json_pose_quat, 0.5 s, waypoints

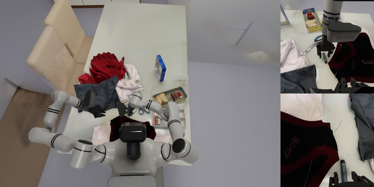R 360 56 22, 15 22 -96, 95 23 20, 39. L 291 214 162, 0 -57 -82, -100 0 0, 16. Camera -130 -32 1221, 47 -1 -88, -2 -100 0
{"right": {"position": [0.360, 0.056, 0.022], "rotation": [0.007, -0.606, -0.784, -0.134], "gripper": 0.039}, "left": {"position": [0.291, 0.214, 0.162], "rotation": [0.213, 0.673, -0.676, 0.213], "gripper": 0.016}}

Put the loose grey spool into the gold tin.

{"right": {"position": [0.359, 0.056, 0.020], "rotation": [0.008, -0.606, -0.784, -0.134], "gripper": 0.040}, "left": {"position": [0.290, 0.214, 0.162]}}
